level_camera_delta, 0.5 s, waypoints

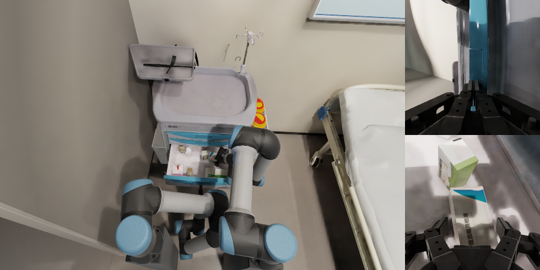R 145 1357 739, -38 79 49, 45 -31 84, 70. L 25 1312 497, 4 -58 82, 2 82 57, 1. Camera 1008, 2 82 57, 100 -3 0

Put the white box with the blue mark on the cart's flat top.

R497504503499500501501 L500500500500500500499
